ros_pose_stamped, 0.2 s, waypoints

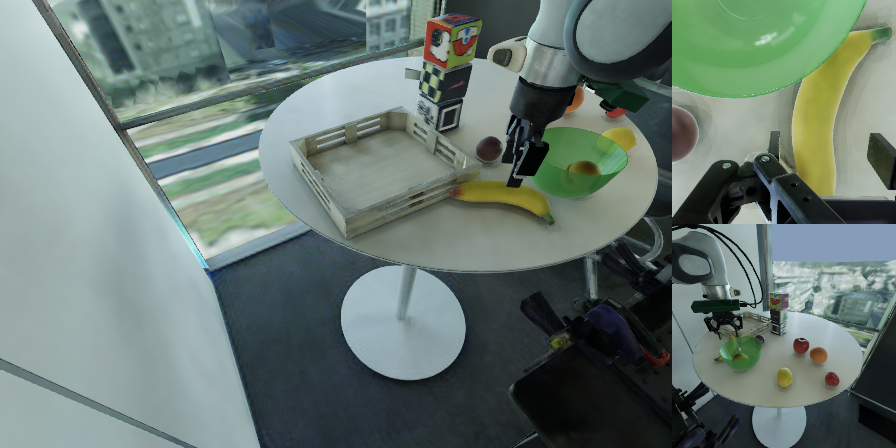R 447 73 72, 0 0 -100, -78 62 0, 66. Camera 162 535 449, 63 -26 -73, -45 -89 -7
pose: {position: {x: 0.4473, y: 0.0734, z: 0.0719}, orientation: {x: -0.433, y: 0.901, z: 0.000, w: 0.000}}
gripper: {position: 0.0663}

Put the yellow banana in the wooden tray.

pose: {position: {x: 0.4542, y: 0.0757, z: 0.0397}, orientation: {x: -0.437, y: 0.899, z: 0.003, w: -0.001}}
